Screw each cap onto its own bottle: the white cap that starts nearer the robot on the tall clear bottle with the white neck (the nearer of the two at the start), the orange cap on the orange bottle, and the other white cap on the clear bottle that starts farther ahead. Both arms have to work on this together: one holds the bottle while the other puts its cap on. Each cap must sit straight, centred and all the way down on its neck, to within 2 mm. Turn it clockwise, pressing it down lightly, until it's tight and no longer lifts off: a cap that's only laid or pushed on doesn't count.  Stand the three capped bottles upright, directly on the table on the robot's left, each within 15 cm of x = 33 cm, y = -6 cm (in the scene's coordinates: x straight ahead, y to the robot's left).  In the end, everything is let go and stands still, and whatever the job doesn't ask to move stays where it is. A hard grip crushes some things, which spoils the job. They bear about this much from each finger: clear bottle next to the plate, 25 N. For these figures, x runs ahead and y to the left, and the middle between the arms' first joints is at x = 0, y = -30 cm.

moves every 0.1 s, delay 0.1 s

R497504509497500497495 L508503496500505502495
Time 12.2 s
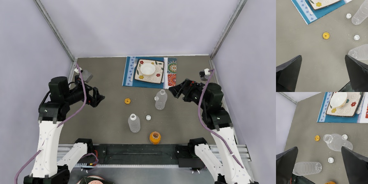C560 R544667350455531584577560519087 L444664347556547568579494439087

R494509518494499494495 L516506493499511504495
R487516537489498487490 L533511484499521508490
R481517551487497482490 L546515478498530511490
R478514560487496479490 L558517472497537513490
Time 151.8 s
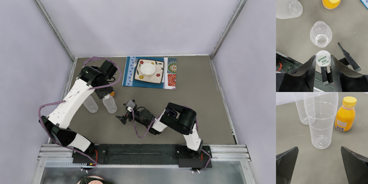C560 R464719345413503549549500587085 L449681353477589540582495557029

L492503495497499505500
L493503495497500505500
L493503495497500505500
L493503495497500505500
L493503495497500505500
R493502504 L493503495497499504500
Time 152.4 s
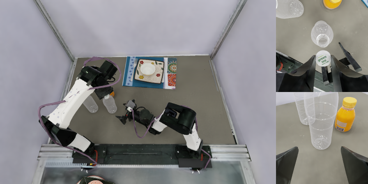C560 R464719346413503549549500587085 L448681353477589540582496557029

R485504510 L494503496498500504500
R474507517 L496502497498500503500
R468511522 L497502498
R467515522499499497500 L497502498
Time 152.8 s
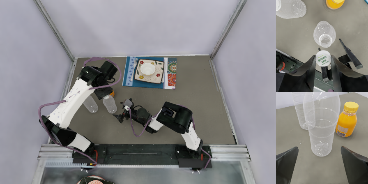C560 R458719349412499548548500588085 L447681352475589539582498558029

R469519522498500495500 L498502499
R476520517497500494500 L498502499
R481520515497500494500 L498502499
R490519511497500495500 L498501499
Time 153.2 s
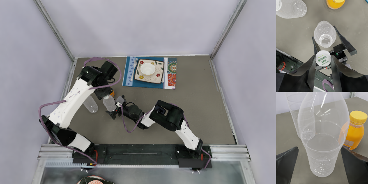C560 R447720355412498548548499588085 L447681352475589539582498558029

R495517509497500495500 L498501499
R500515506497500495495 L498501499
R501511504498500496495 L498501499
R502509504498500496495 L498501499
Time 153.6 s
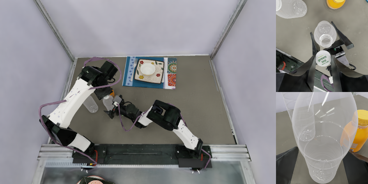C560 R444722356412499547547499588083 L447681352474589538582499558029

R503509504498501496490 L498501499
R503510504498501496495
R503510504498501496490
R504509505498501496490
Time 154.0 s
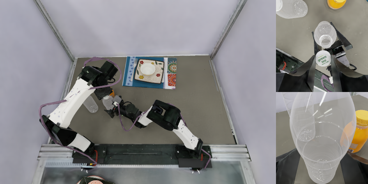C560 R444722356412499547547499588074 L447681352474589538582499558029

R504509505498501497495
R504509505498501496490
R504509505498501497490
R504509505498501497495
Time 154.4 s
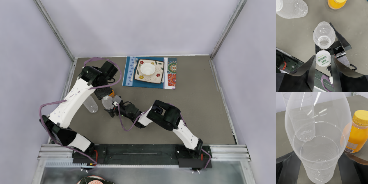C560 R444722356412499547547499588064 L447681352474589538582500558029

R504509505498501497490
R504509505498501497495
R504509505498501497495
R503511503498500497495
